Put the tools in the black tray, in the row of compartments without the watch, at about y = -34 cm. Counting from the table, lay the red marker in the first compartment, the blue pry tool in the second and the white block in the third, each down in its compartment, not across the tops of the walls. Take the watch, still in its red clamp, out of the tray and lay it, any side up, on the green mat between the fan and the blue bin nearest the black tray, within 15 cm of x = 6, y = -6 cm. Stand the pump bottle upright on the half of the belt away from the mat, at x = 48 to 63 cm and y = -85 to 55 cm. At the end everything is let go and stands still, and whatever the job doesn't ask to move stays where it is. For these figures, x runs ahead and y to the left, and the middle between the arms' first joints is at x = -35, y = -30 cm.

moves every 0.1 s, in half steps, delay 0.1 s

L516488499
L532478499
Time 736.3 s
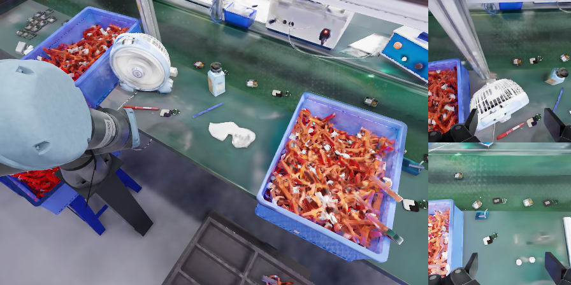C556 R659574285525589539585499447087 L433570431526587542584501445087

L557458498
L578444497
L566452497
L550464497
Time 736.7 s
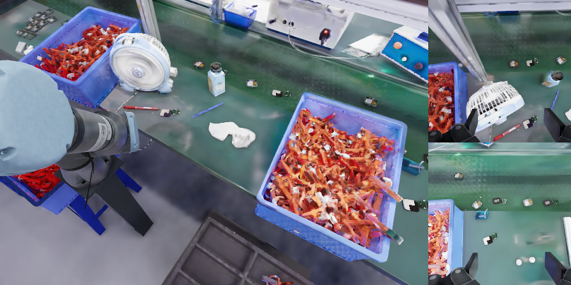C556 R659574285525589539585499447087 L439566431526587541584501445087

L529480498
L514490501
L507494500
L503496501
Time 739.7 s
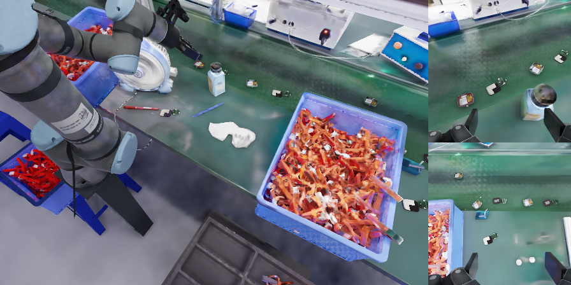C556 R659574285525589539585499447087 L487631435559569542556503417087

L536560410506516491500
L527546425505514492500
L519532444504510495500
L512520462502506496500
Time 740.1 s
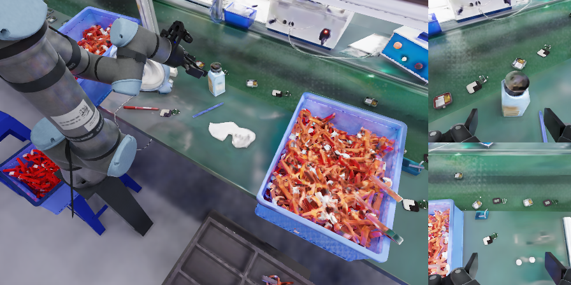C556 R659574285525589539585499447087 L491637426563566540551504414087

L507512477
L503506486
L502504492
L501502494
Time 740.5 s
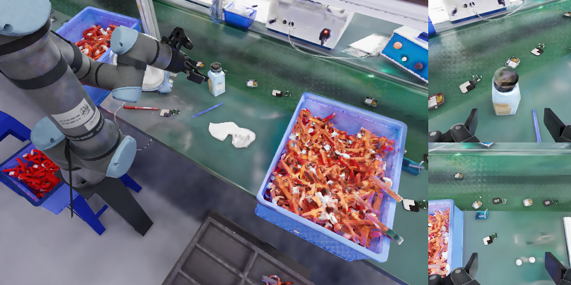C556 R659574285525589539585499447087 L492639422565565540549504413087

L501502497
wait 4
L506508506500494500500
L512516512500488500500
L518524517500482500500
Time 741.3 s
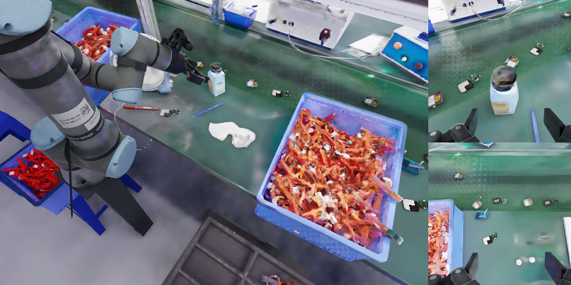C556 R659574285525589539585499447087 L492639422565565540550504413087

L519524519500482500500
L523526521500486500500
L525526522500490500500
L528526523
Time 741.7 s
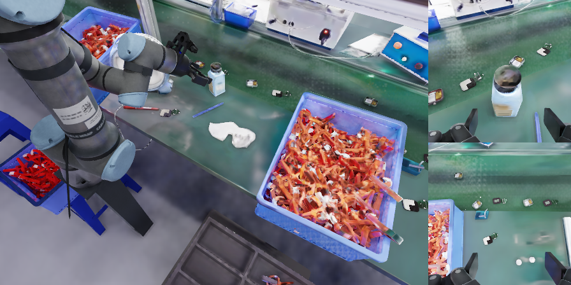C556 R659574285525589539585499447087 L494642424562565544555504417087

L528526523
L527526521
L526524519
L522522517
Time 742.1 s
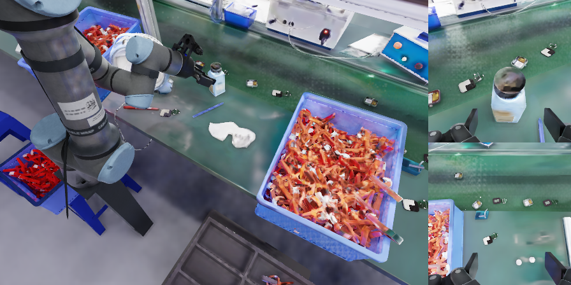C556 R659574285525589539585499447087 L498646427561565545557503418087

L519520516
L518518515
L517516513
L515514512
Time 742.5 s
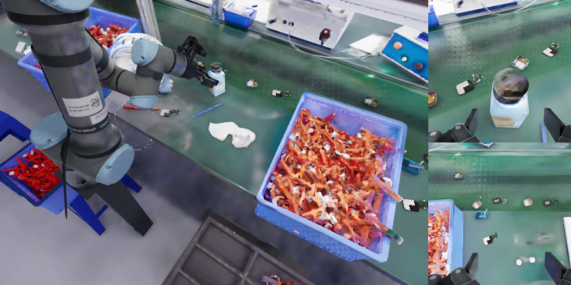C556 R659574285525589539585499447087 L500648428561565545557503418087

L515512512
L514512510
L512510512
L511510510
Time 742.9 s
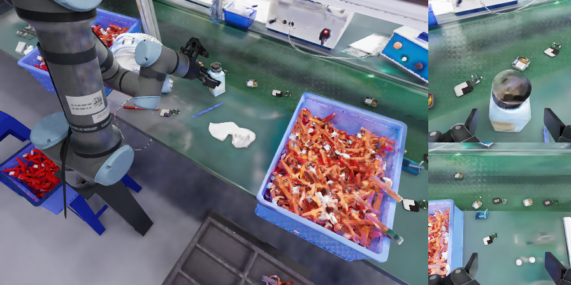C556 R659574285525589539585499447087 L502650429561565545557503418087

L510508508
L510508508
L509506506
L507506507
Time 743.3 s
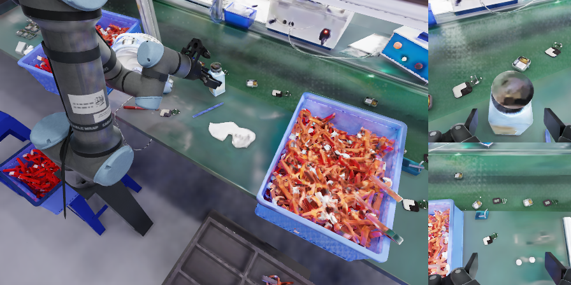C556 R659574285525589539585499447087 L503651430561565545557503418087

L506504506
L506504506
L506504506
L506504506
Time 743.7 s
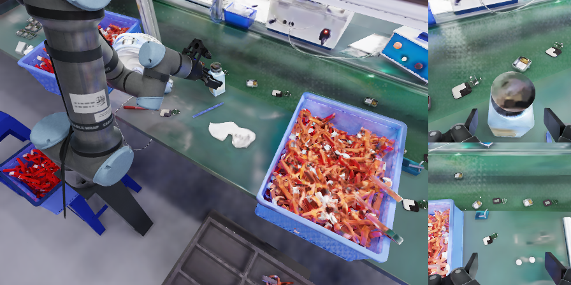C556 R659574285525589539585499447087 L504652431561565545557503418087

L506504506
L506504506
L506504506
L506504506
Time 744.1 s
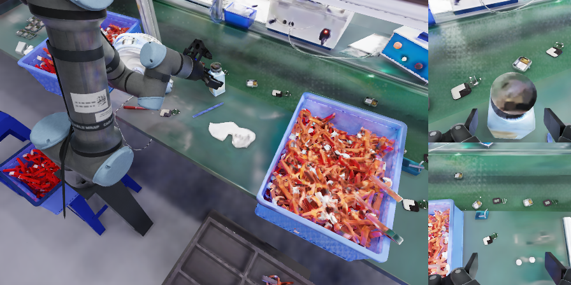C556 R659574285525589539585499447087 L504653431561565545557503418087

L506504506
L505504504
L505502504
L502502503
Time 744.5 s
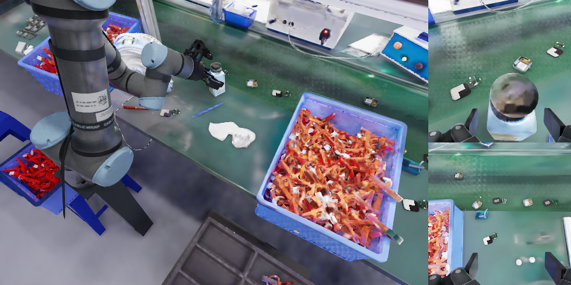C556 R659574285525589539585499447087 L505653432561565545557503418087

hold
hold
hold
hold
L501498502500500500460
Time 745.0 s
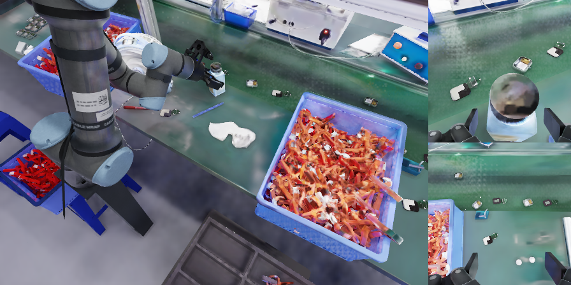C556 R659574285525589539585499447087 L505654432561565545557503418087

L501498502500500500460
L500498500500500500460
hold
L500500500500500500460
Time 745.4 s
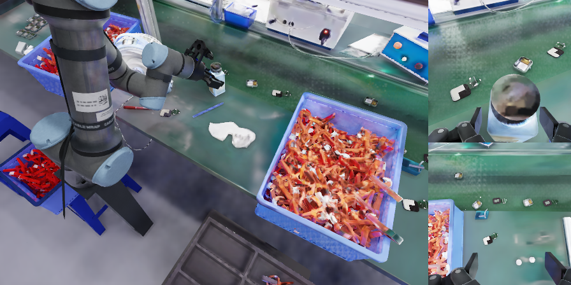C556 R659574285525589539585499447087 L505654432561565545557504418071

L500500500500500500460
L500500500500500500460
L500500500500500500460
L500500500500500500460
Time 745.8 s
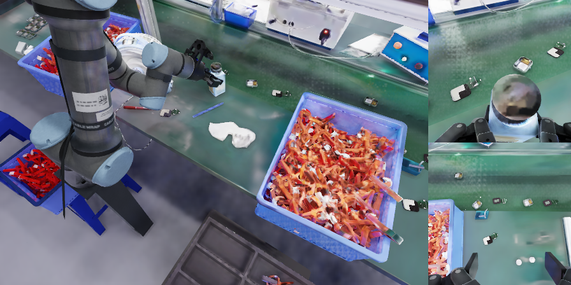C556 R659574285525589539585499447087 L505654432561565545557504418051

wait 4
L502480499
L503460498
L527440509497486499490
L549428519496474500490
L574422529494462501490
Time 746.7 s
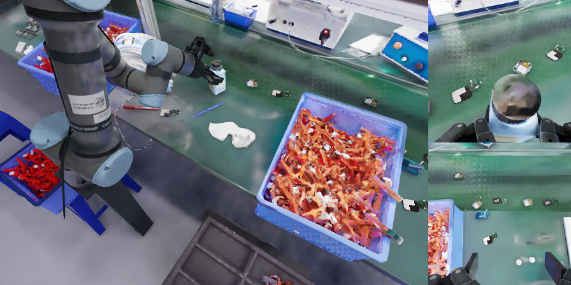C556 R659574285525589539585499447087 L506650432560565546558503419051

L590418536494454501490
L600416540494448501490
L605414541494446501490
L580432531496458500490
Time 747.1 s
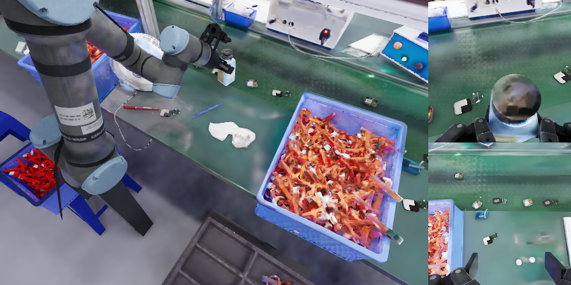C556 R659574285525589539585499447087 L516641437551567554572502430051

L556452519496472500490
L531474509498484501490
L517488504498492501490
L508496502
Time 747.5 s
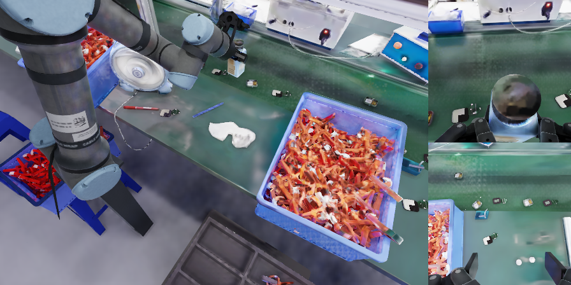C556 R659574285525589539585499447087 L524634440543568559581501441051

hold
hold
hold
hold
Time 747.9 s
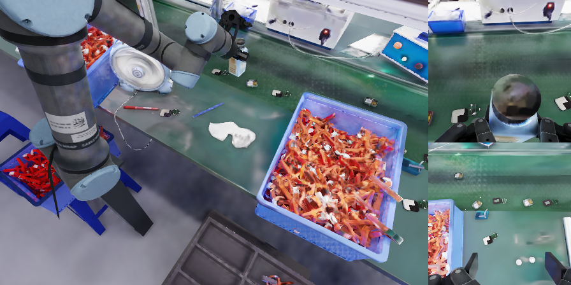C556 R659574285525589539585499447087 L525634440541569560582501442051

L504500510
L520502532500498500490
L543504570500494500490
L570510614498490501490
L593518654498484501490
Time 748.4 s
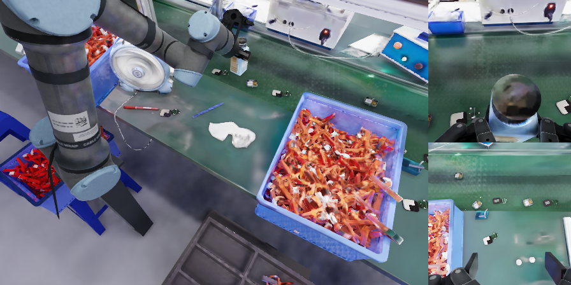C556 R659574285525589539585499447087 L528634445541569560582501443051

L610528686497480499490
L621538707496478500490
L622550716496478500490
L615560713497478502490
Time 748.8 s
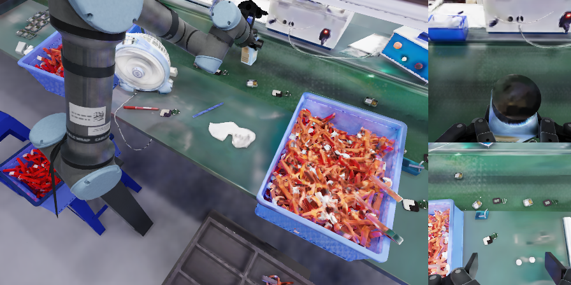C556 R659574285525589539585499447087 L540637464536570562586500449051

L605566701498478501490
L589566678498480501490
L570560647498482501490
L548548609498486501490
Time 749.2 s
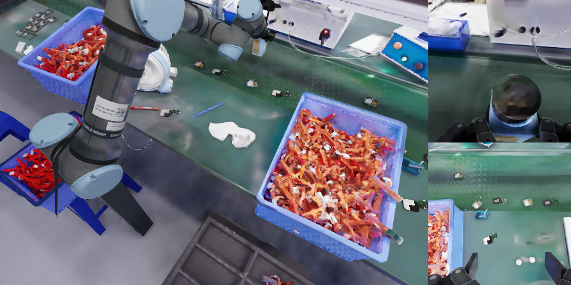C556 R659574285525589539585499447087 L553644488530571564590500457051

L530532571498492501490
L515520540
L506510522
L502506511
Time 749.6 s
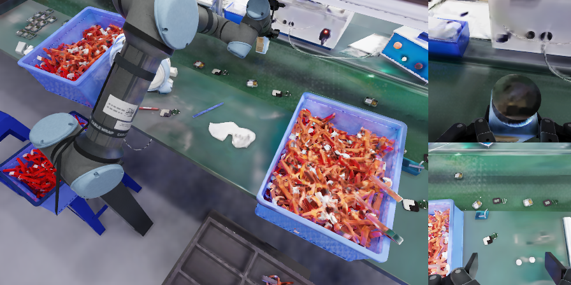C556 R659574285525589539585499447087 L558649499527571565592500461051

L499502506
L498502504
hold
hold
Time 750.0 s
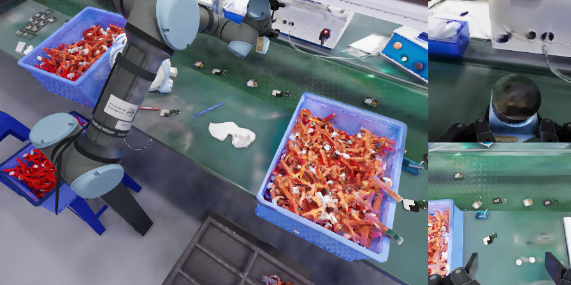C556 R659574285525589539585499447087 L558649499527571565592500461051

L498504501
L500508500
L500512500
L502514499
L501514497
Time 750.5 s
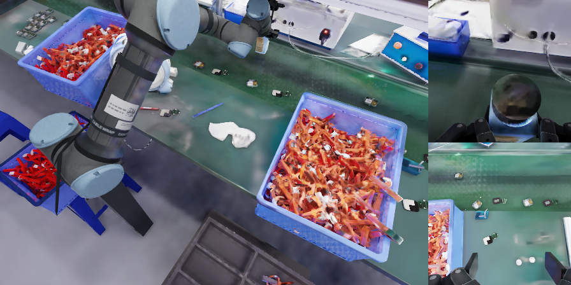C556 R659574285525589539585499447087 L558650500527571565592500461051

L501514497
L501514497
L501514497
L501512497
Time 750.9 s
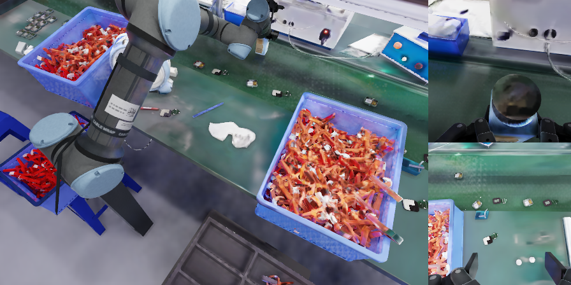C556 R659574285525589539585499447087 L558651500527571565592500461051

L501512497
L501510497
L501510497
L501510497
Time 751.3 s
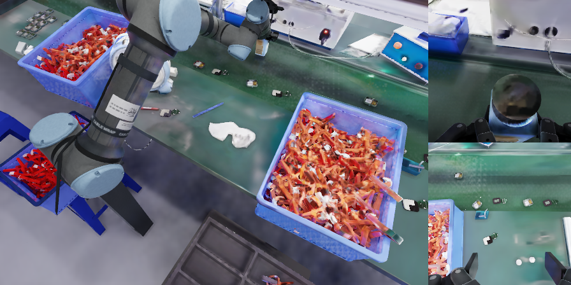C556 R659574285525589539585499447087 L558653500527571565592500461051

L501510497
L501510497
L501510497
L501510497
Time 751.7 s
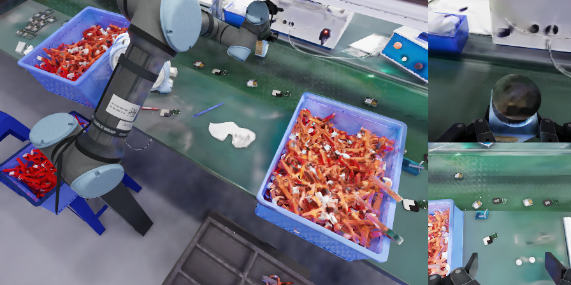C556 R659574285525589539585499447087 L558654500527571565592500461051

L501510497
L501508497
L501506497
L501504497
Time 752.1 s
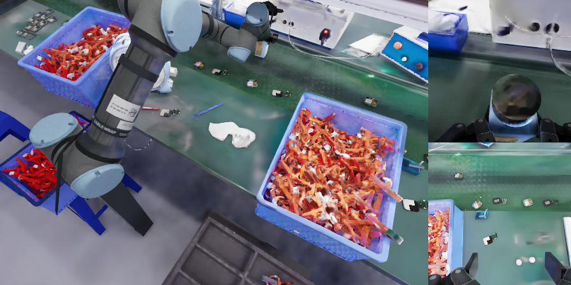C556 R659574285525589539585499447087 L558655500527571565592500461051

hold
hold
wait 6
L498500501500500500520
L498500501500500500520
